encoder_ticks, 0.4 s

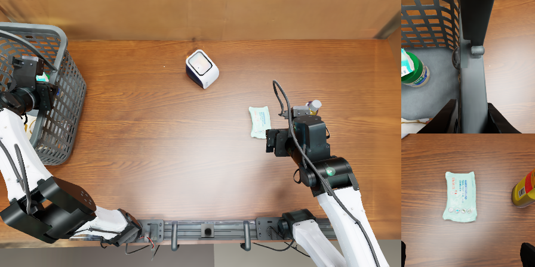R joints 10 54 50 -48 6 8, 267 -218 202, 63 0 -78, 0 -100 0, 92. L joints 39 98 95 -53 29 36, 392 451 264, 69 -7 -72, -12 -99 -1, 22. Camera 29 34 896, 33 -1 -95, -2 -100 0
2167,2667,2615,1498,2115,2139,92,2489,3166,3131,1450,2376,2452,22

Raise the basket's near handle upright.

2167,2667,2615,1498,2115,2139,93,2491,3165,3128,1450,2383,2456,45
